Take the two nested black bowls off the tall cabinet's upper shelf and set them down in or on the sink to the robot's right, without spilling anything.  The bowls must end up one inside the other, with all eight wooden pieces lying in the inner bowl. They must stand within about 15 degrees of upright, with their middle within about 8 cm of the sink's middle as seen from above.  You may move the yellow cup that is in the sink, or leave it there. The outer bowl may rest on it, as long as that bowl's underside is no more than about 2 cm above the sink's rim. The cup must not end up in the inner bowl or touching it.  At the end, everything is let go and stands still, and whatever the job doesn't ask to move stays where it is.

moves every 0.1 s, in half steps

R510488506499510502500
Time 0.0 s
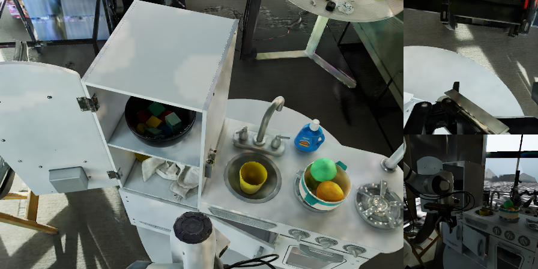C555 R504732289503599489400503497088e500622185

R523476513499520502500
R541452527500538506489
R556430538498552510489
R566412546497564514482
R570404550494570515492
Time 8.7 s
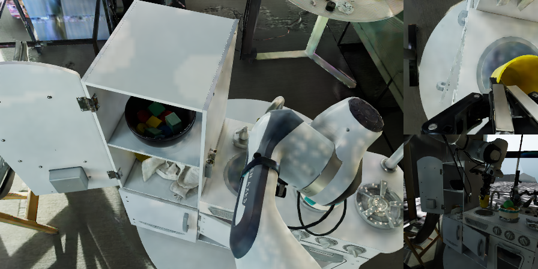C555 R543685343472595513511489599004e510619225

hold
hold
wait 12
R510496487500502500496
R519490473
R534478447500506500496
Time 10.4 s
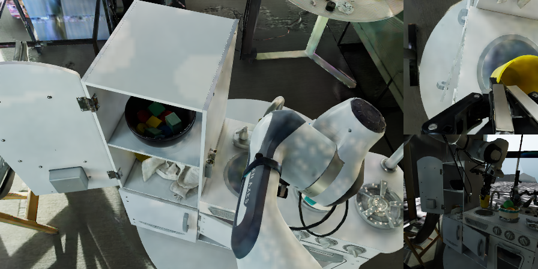C555 R545685342473595513512490599004e510619224

R546468424500508500496
R565456397501510503496
R580450382501512503496
R602454382504512502496
R613462391504514502496
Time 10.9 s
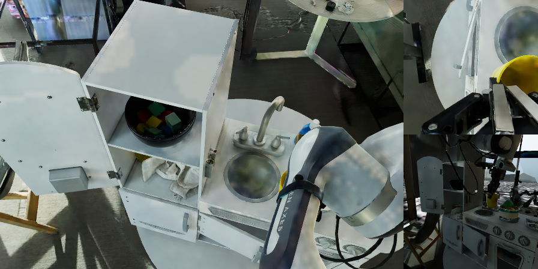C555 R561677325473595516522490597003e510618218

R629478412504514502496
R640490432502514501496
R645500455501514503496
R648506476501512503496
R631518497501510503496
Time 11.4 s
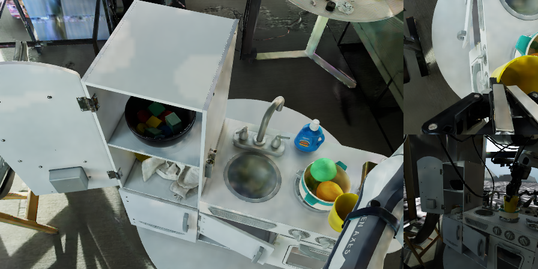C555 R587677312476595521534489593003e515619218

R613528514501508503496
R587544525500504504496
R571556533501502503496
R551570540
R538580544
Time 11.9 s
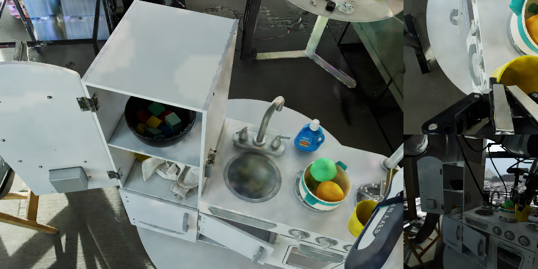C555 R601688314475595519539492592003e522622228

R527572541506500500496
R516562535509500499496
R509544525509498499496
R502526516509498499496
R499514513509498499496
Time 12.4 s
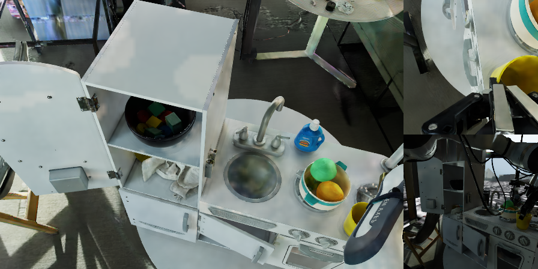C555 R603699317475595518539493592003e525624233

R499510513509498499496
R500508511509498499496
R500508511509498499496
R500508511509498499496
R500508511509498499496
R498508510507498499496
R499508508507498499496
R498506506507498499496
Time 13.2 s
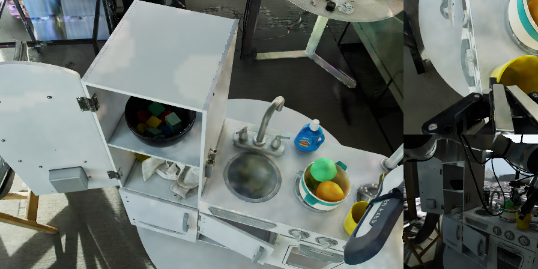C555 R604699318475595520539491592003e525624233

R498506506
R497506503
R497506503
R497506503
R496506500
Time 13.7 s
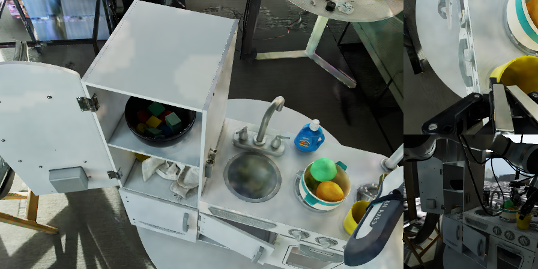C555 R604699318476595522539489592003e525624232

R496506500
R496506500
R496506500502500501530
R497504501499500502530
R497504501499500502529
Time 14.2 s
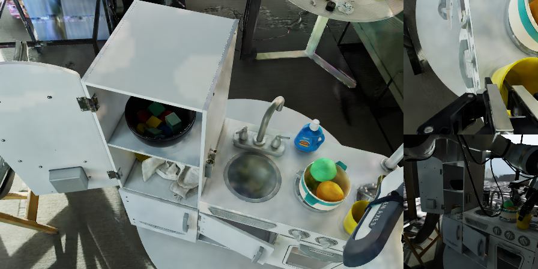C555 R603701318475594521538489592020e525623232

R501496503500500500518
R504470500503500499509
R505452498
R499418493
R491392490
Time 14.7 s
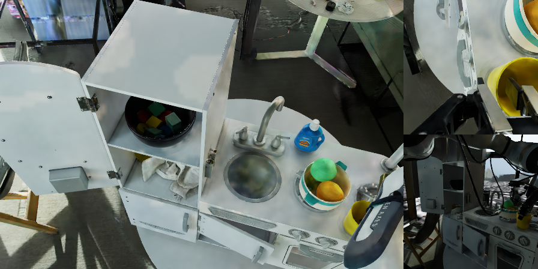C555 R603696319476594523538487591033e524623230

R469384485500498500500
R453386483500498500500
R425406483501498498500
R401424484502498494500
R365440482506494491500
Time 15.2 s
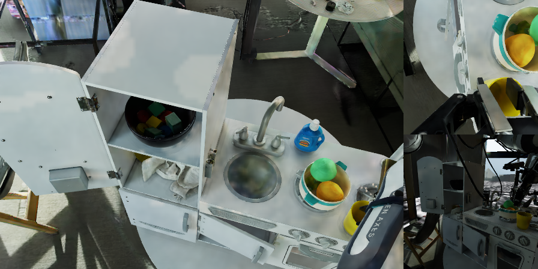C555 R594678319477593528534481592033e518620222

R338452480511494489500
R323456480514494486500
R316458475517494485500
R313460472518494483506
R317460471519494484506
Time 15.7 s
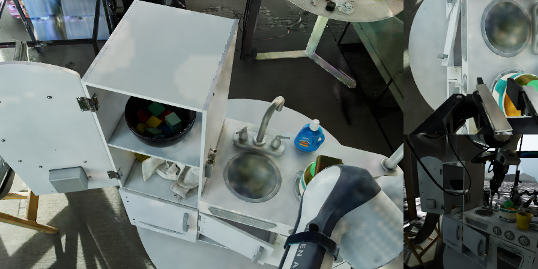C555 R562669320481591536524468592037e502618201

R321462473519494484506
R325462474521494485500
R328462487521494485500
R329462496523494486500
R332462514525494486500
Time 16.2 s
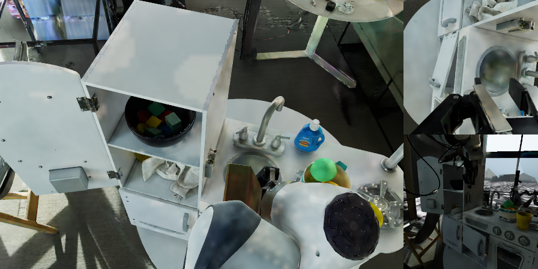C555 R528661320488587547512454588040e489624181

R338462527525494486500
R346464545524492488500
R351464558524492488500
R362466574523490490500
R371468584523490492500
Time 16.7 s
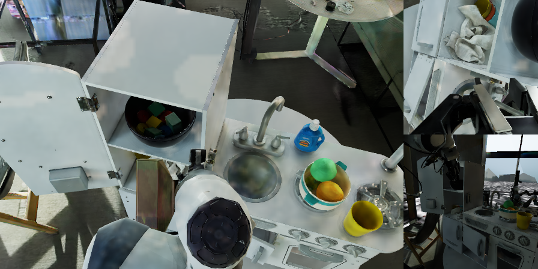C555 R499656330494579560499439579040e485628175

R393472584519492495500
R410476582517494496500
R435478569511494500500
R453476557507496503500
R471474540
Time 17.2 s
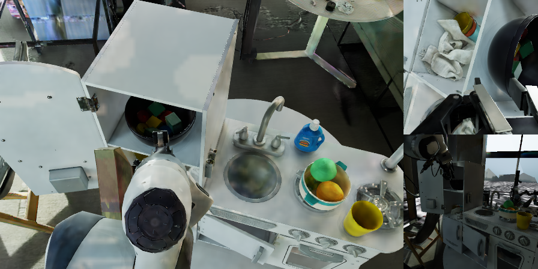C555 R485655341495574567491432573040e484626180

R482474527
R486476518
R488478513
R489478511
R490482509
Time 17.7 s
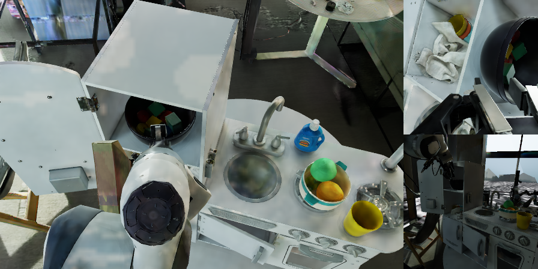C555 R484653343494573568492431572040e485625182

R493490506
R497498503
hold
R503502497
R505502493
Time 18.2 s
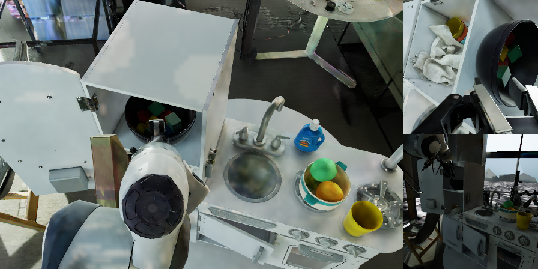C555 R483652345493573568493431572040e485624183

R505500493
R503500493
R502500494
R500500496
hold
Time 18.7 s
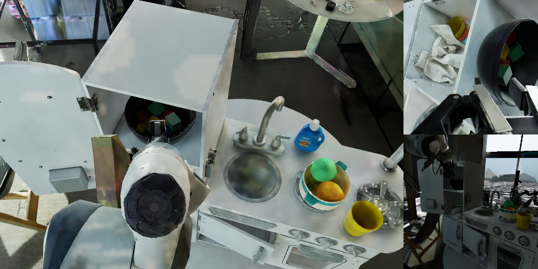C555 R483652344493573568493432573040e486624183

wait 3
R499508508498500499500
R499516519494500498500
R496528535492500499500
R495534550490500498500
R494542558484500498500
R495544561477502497500
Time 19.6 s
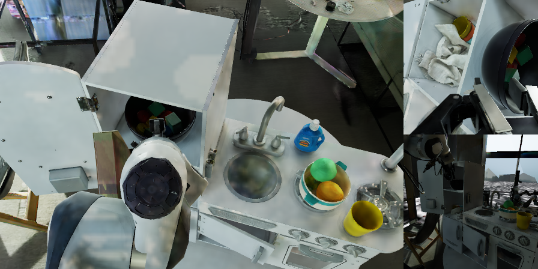C555 R483657348494577563492437577040e487622188

R495544554468502498495
R496542548464500498495
R496532542468500500493
R495534535470500501500
R495532528478500500465
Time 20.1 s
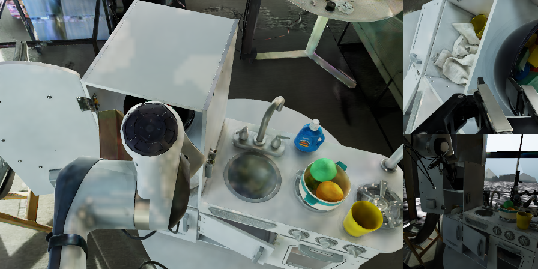C555 R483662352496588547491452588031e489619201

R495524524487500501467
R492520519493500501470
R495524513495498502480
R494522510496498500491
R494518510
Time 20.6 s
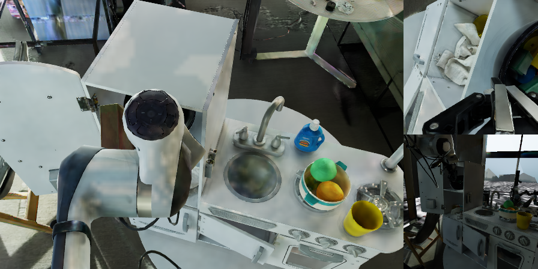C555 R482663353496590544491456589000e490619205

R495514511
R496510509
R499508508
R500504506
R500500504
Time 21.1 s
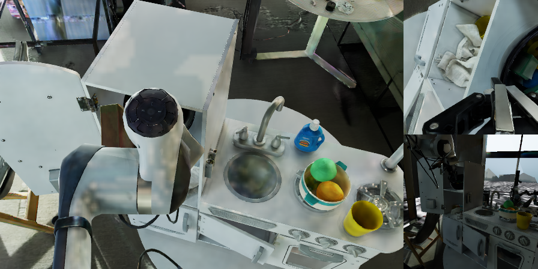C555 R482665354496590543491457590000e490618206

R498498504
R499496502
hold
hold
hold
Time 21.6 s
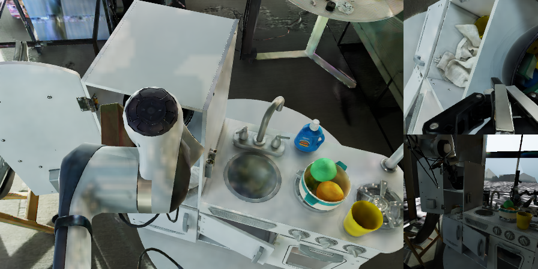C555 R482665355496590543491457590000e490618207

hold
hold
hold
hold
R500490500508500501500
R500484500517500500500
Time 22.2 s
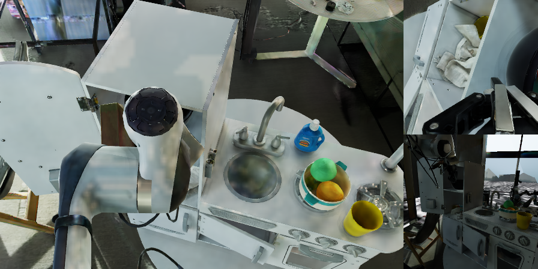C555 R482665355496590544491456589000e490618206

R501480498525500502514
R501482492527500502511
R502484484529500503519
R504484480529500503510
R505484478529500503520
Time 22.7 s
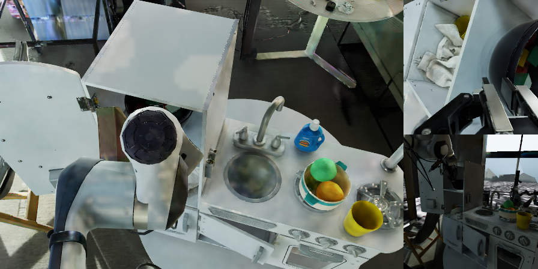C555 R481660357495582558492442581022e488619201

R505486478529500503511
R504488480528500505520
R504490480526500504511
R506494481518498503510
R506500481512498503500
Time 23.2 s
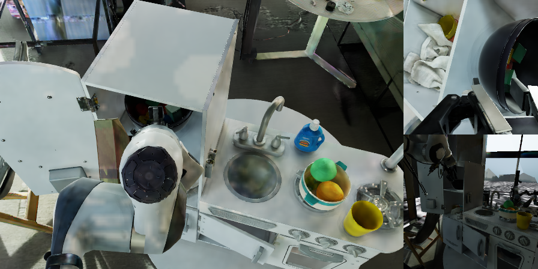C555 R481657356494573568492432573044e487621195

R505502483507498503500
R503502486506500502500
R503504488
R503504488
R500504489
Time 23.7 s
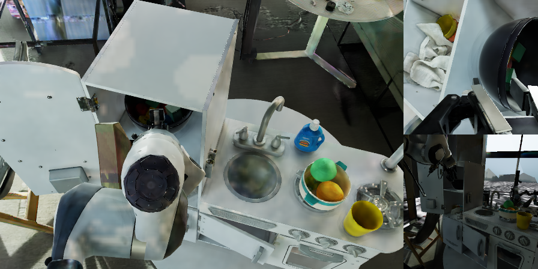C555 R482657355494571570493430571044e487621193

R502502490
R500500494
hold
hold
hold
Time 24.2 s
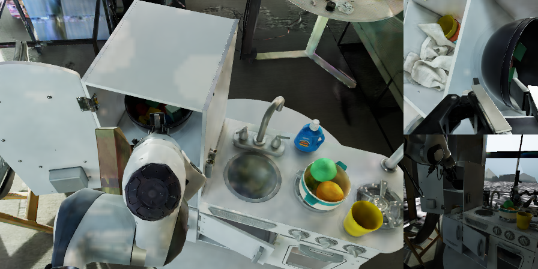C555 R482657354494571570493429571044e487621191

R498500504
R498500504
R498500504
R498500504
R498500504
R498500504
R498500504
R498500504
R498500504
R498500504
R498498504
R498498504
R498498504
R498496504
R498498516
R495500528
R495506539
R496510546496500500500
R500518543490502498500
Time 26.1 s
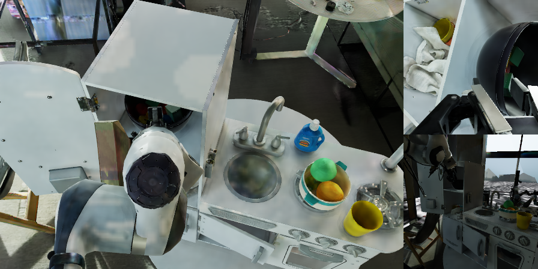C555 R480658359492571570492430571044e488620196

R504522538486502497500
R505526526482504497500
R505530515477504497500
R504528506477504499496
R505526504477506499500
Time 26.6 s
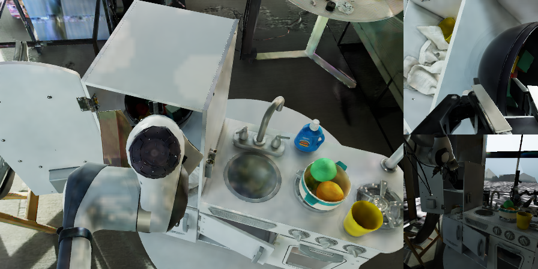C555 R480663364492577564490436576041e489619204

R504518500481506499460
R505510498487506499460
R507506494490506498463
R508504490492506499473
R508502490493506497484
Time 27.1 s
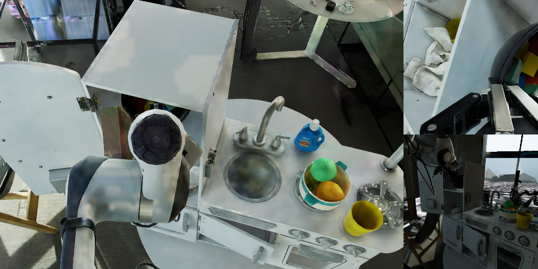C555 R480666364492580559490440579005e490618207

R507494492496506498494
R507492494496506498500
R504492495
R503494497
R502496496
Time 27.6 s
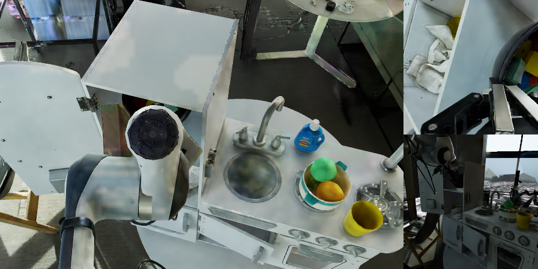C555 R481665364494581558492442581004e490618207

hold
hold
hold
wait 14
R496498483498500499496
R492498467496500500496
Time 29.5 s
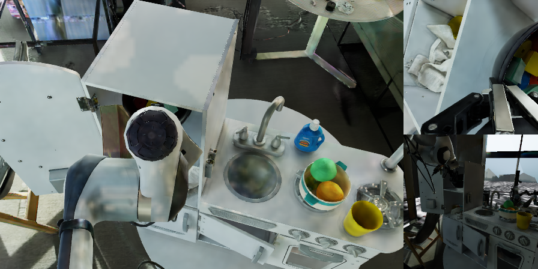C555 R481665363495582558492442581004e489619206

R484494433489500500496
R477492409485500500496
R470486378480500503496
R465484358477498504496
R464484343474498505496
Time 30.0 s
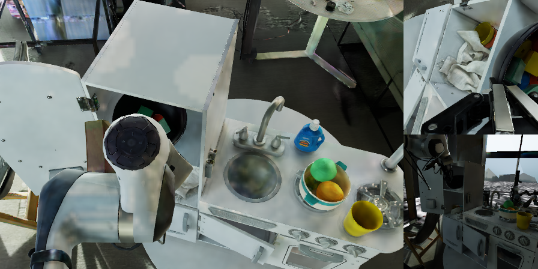C555 R477664345496588547490453588004e486621195

R466484339474498505496
R477488339476500505496
R488492342476500505496
R512498354478500506496
R528502367482498508496
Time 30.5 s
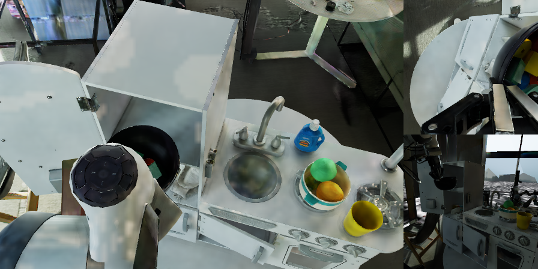C555 R475662316498595531491469595004e483627178

R551510385486498507496
R570516397488496508496
R595524414491492505496
R616528426494492504496
R632532441497492503496
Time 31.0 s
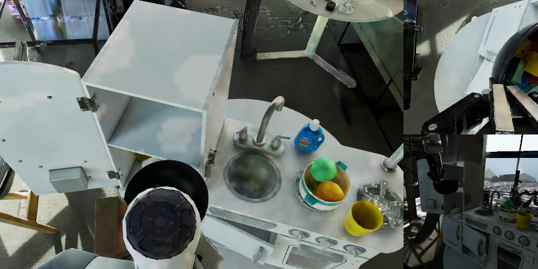C555 R492665298496597525494475597004e483633167

R639534450498492504496
R642536465499492502496
R643538476499492502496
R636540501500492500496
R628540524502492501496
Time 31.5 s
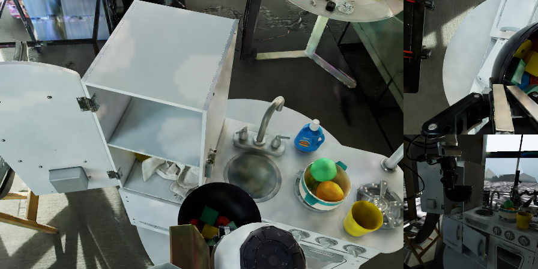C555 R518672290495597523494477597004e484634165

R617542558503492499496
R607544582502492501496
R594546614502492501496
R586546634500492500496
R571542654500492500496
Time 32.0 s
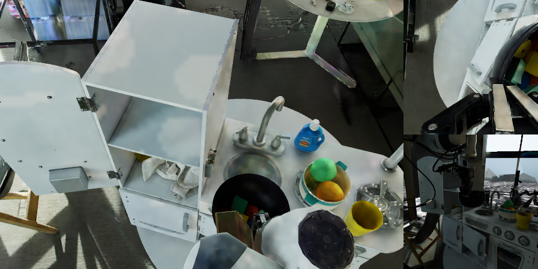C555 R535681302495597525494475597004e490626177

R562538667498492499496
R550536676498492499496
R541536681499492502496
R531540668499492502496
R526544653501492503496
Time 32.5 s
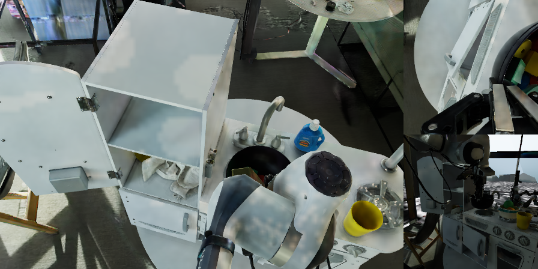C555 R544688327496597523493477597004e500618200

R518554626501494503496
R510564603501494503496
R502570576503494503496
R496574557504494502496
R493560543504494502496
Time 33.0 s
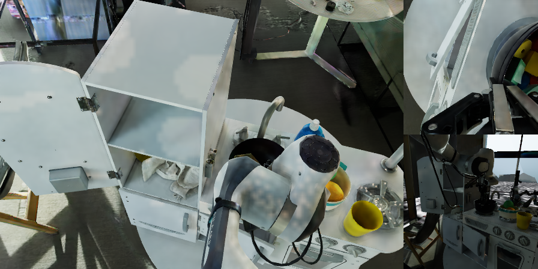C555 R547700340496597522493478597004e505618215

R492550531504494502496
R490536524504494502496
R489528521506494502496
R490524520506494502496
R491526518506494502496
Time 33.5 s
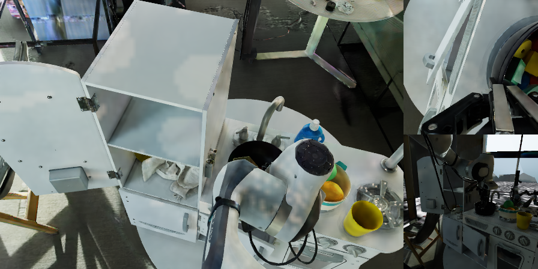C555 R546705341495597522493478597004e506618217

R491524518504494502496
R492520519504494502496
R492516519504494502496
R492514519504494502496
R492514519504494502496
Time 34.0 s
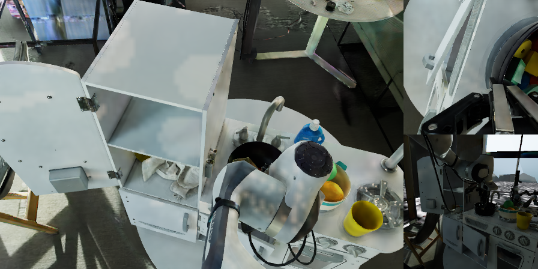C555 R546706341495597522493477597004e506618217

R492514519504494502496
R493512517504494502496
R495508511
R498504506
hold
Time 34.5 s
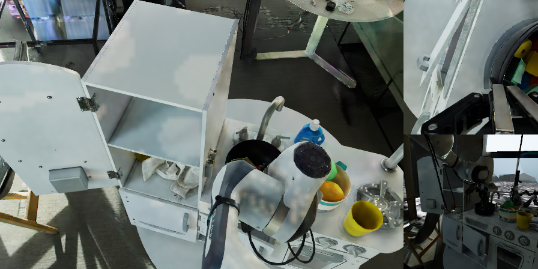C555 R546707343494597524491476597004e506618218

hold
hold
hold
hold
hold
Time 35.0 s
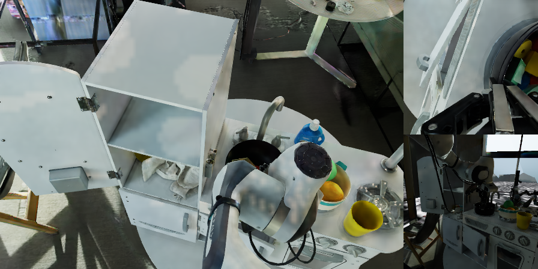C555 R546707343494597524490475596004e506618219

R497502501500500500523
R497502501500500500523
R497500501500500500521
R504498495498502499511
R511480489
